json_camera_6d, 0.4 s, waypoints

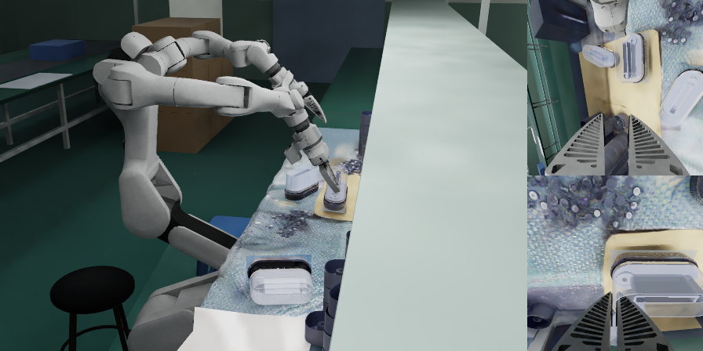R 247 43 1977, 50 82 27, 19 -41 89, 7. L 198 -191 2117, 65 73 22, -72 51 47, 40. Camera 833, 0 -94 -34
{"right": {"position": [0.247, 0.043, 1.977], "rotation": [-0.845, 0.397, 0.358, 0.186, -0.409, 0.893], "gripper": 0.007}, "left": {"position": [0.198, -0.191, 2.117], "rotation": [-0.225, 0.465, -0.856, -0.724, 0.508, 0.466], "gripper": 0.040}}

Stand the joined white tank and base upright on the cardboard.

{"right": {"position": [0.253, 0.047, 1.990], "rotation": [-0.837, 0.458, 0.299, 0.130, -0.365, 0.922], "gripper": 0.000}, "left": {"position": [0.198, -0.192, 2.117], "rotation": [-0.225, 0.465, -0.856, -0.724, 0.508, 0.466], "gripper": 0.040}}
